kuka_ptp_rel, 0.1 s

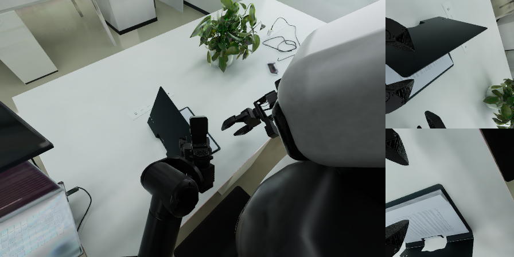R joints 8 -69 22 -104 49 -31 17, 344 -246 70, 35 56 -75, 40 63 66, 92. L joints -16 25 -40 -136 68 69 52, 370 -52 211, 62 -46 -63, -62 -79 -4, 49. Camera 115 178 798, 41 -37 -83, -67 -75 0

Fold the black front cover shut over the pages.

R: PTP_REL {A1 -0.02, A2 0.05, A3 0.04, A4 0.03, A5 0.05, A6 0.00, A7 0.01}
R: GRIP(92.0)
L: GRIP(49.2)
